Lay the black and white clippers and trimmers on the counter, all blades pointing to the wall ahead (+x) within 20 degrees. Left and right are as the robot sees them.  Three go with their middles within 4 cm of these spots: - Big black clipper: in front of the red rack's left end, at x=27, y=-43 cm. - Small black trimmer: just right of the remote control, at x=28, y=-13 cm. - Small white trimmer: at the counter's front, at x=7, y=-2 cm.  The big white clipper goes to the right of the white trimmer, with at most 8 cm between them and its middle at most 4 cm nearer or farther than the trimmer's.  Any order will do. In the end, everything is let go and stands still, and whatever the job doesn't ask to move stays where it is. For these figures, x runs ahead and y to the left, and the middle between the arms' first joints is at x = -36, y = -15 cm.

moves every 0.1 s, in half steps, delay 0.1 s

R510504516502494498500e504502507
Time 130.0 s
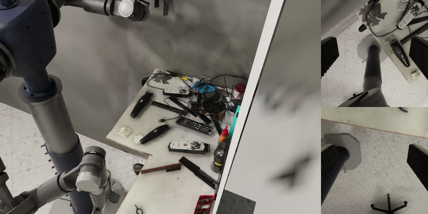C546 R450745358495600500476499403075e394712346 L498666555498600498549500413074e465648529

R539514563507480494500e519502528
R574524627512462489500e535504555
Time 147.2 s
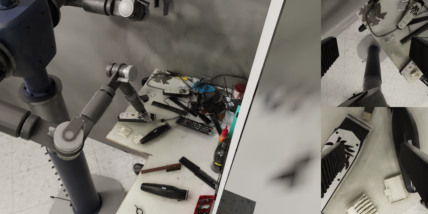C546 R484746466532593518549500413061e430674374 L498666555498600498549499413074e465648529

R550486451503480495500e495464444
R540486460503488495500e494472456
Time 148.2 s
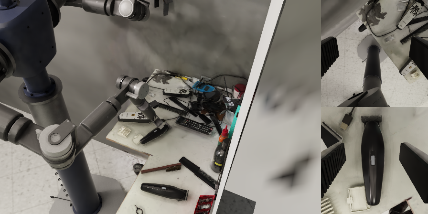C546 R495744457533591526561500421061e428668363 L498666555498600498549499413074e465648529

R491624506e485566514
R486568503e492536508
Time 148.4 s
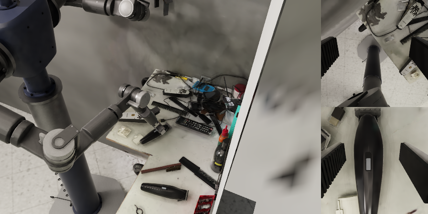C546 R495756456533591526562500422061e427673363 L498666555498600498549499413074e465648529

R492518502
hold
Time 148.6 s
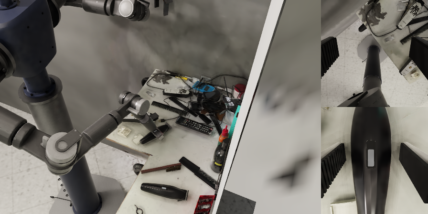C546 R494762456532591526562500422061e426676364 L498666555498600498549499413074e465648529

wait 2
R500500500500500500492
R500500500500500500492
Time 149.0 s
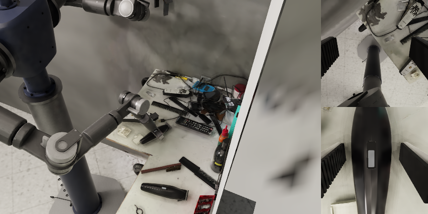C546 R494762457532591526562500422060e426676364 L498666555498600498549499413074e465648529

R500500500500500500483
R500500500500500500483
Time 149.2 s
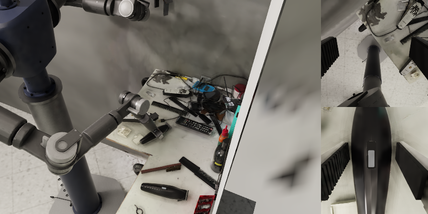C546 R494762457532591526562500422048e426676364 L498666555498600498549499413074e465648529

R500500500500500500483
R500500500500500500483
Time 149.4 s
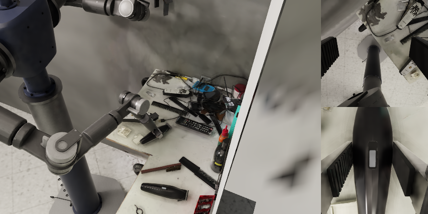C546 R494762457532591526562500422041e426676364 L498666555498600498549499413074e465648529

R500500498500500500492
R500500500500500500492
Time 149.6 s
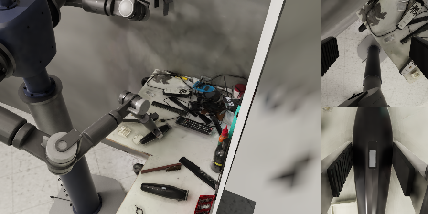C546 R494762457532591526562500422041e426676364 L498666555498600498549499413074e465648529

R500462500500500500492
R500424500
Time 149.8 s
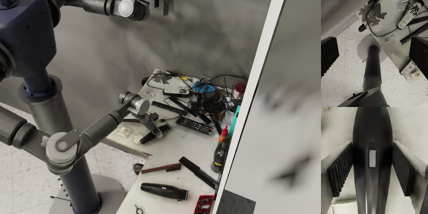C546 R493760457531592525563500422041e427675364 L498666555498600498549499413074e465648529

R530404497500514498490
R554402492500530498490
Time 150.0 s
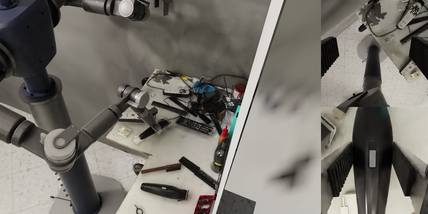C546 R494752457532592525561500421041e428671364 L498666555498600498549499413074e465648529

R534442498500518498490
R511482504
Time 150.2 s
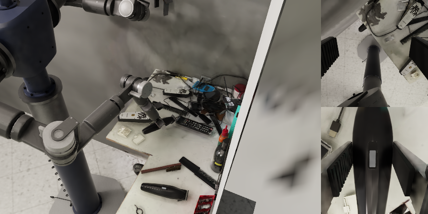C546 R500742456535591521552500415041e430666366 L498666555498600498549499413074e465648529

hold
hold
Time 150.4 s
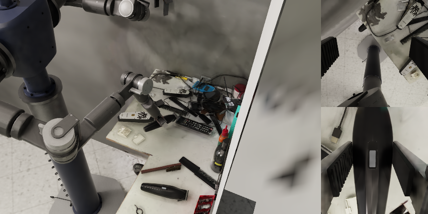C546 R500742456535591521552500415041e430665367 L498666555498600498549499413074e465648529

hold
R510500500502504500490e501502506
R539502501502518500490e506506527
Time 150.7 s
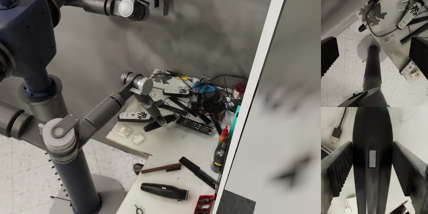C546 R500742456535591521552500414041e431666367 L498666555498600498549499413074e465648529

R570506500502536500490e512508559
R585510503503548497490e514510581
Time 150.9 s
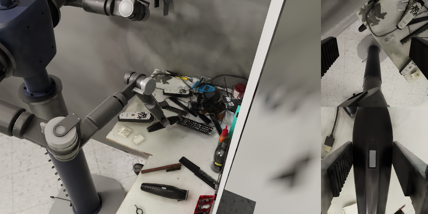C546 R509743455539591516539500408041e432666373 L498666555498600498549499413074e465648529

R580518502502556500490e512510596
R564526500502558502490e508510605
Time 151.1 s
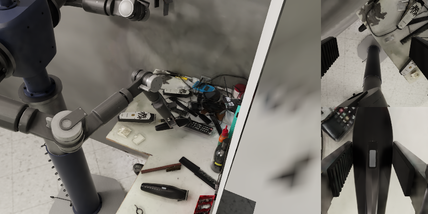C546 R516744454542590510523500403041e433667379 L498666555498600498549499413074e465648529

R541532501502554502490e501508602
R522536497499548504490e497504593
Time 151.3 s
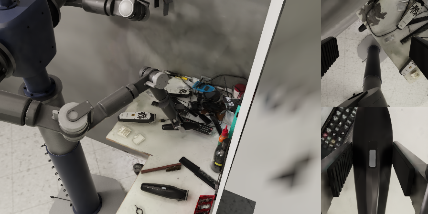C546 R523747452543590501501501400041e433668390 L498666555498600498549499413074e465648529

R504532499499536504490e495502577
R495520507498520502490e496502546
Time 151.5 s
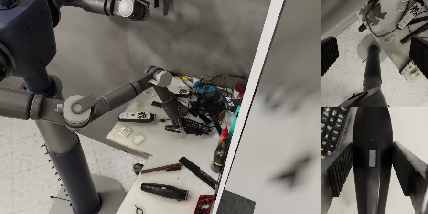C546 R525751451541591492481500402041e433669399 L498666555498600498549499413074e465648529

R497510505500506502490e499500521
R497502505
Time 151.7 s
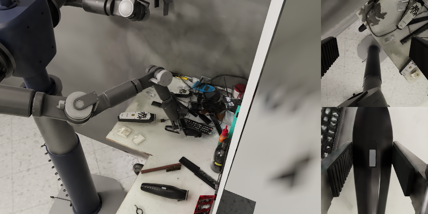C546 R525752451540591491478500402041e433669402 L498666555498600498549499413074e465648529

hold
hold
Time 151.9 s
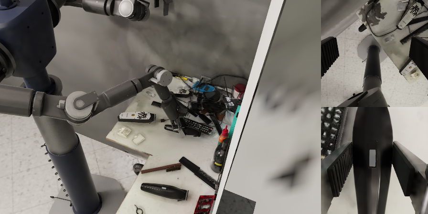C546 R524753452540591492478500402041e432669403 L498666555498600498549499413074e465648529

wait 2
R502518500e498508509
R502554500e491524516
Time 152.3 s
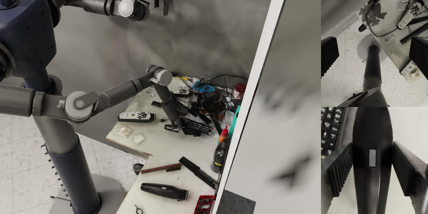C546 R525753452540591492478501402041e432670403 L498666555498600498549499413074e465648529

R496564501e490528519
R493536504e494514512
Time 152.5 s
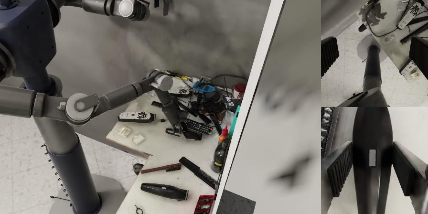C546 R525759451540591491477501403041e432671403 L498666555498600498549499413074e465648529

R497508503
hold
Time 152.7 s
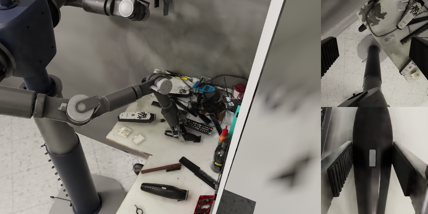C546 R525762452540591491477501403041e431673404 L498666555498600498549499413074e465648529

hold
hold
R500502500500500500534
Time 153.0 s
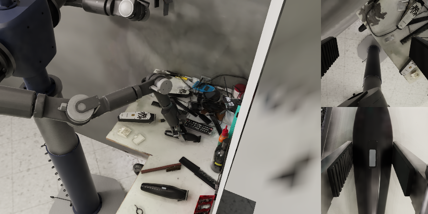C546 R525762452540591491477501403041e431673404 L498666555498600498549499413074e465648529

R500502500500500500534
R500500500498500500526
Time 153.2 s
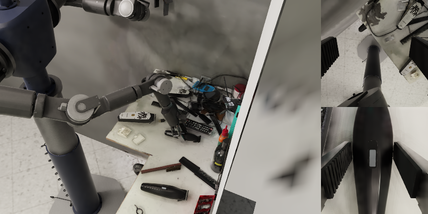C546 R525762452540591491477501403066e431673405 L498666555498600498549499413074e465648529

R500496500500500500508
R498460502
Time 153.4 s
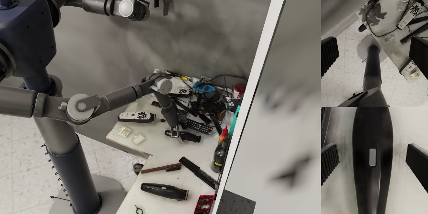C546 R525762452539592491478501403073e431672405 L498666555498600498549499413074e465648529

R500426500
R496408474
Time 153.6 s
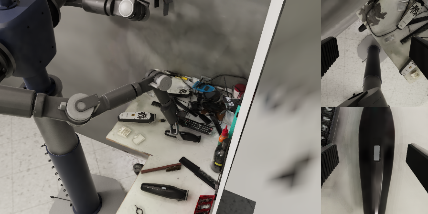C546 R524754453539592492479500402073e432670402 L498666555498600498549499413074e465648529

R485404454
R481414428
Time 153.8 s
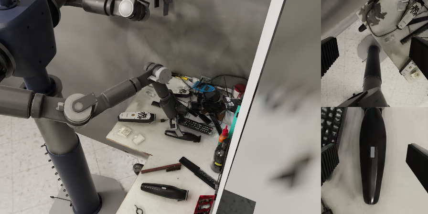C546 R521744449539592492479501402073e433667395 L498666555498600498549499413074e465648529

R474424416
R487460443e498498445
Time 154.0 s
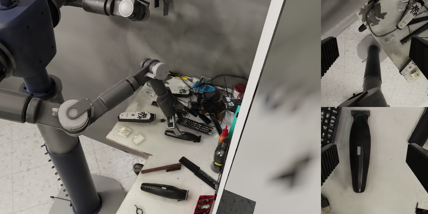C546 R518736441539592492479501402073e434665386 L498666555498600498549499413074e465648529

R504488481e497506488
hold
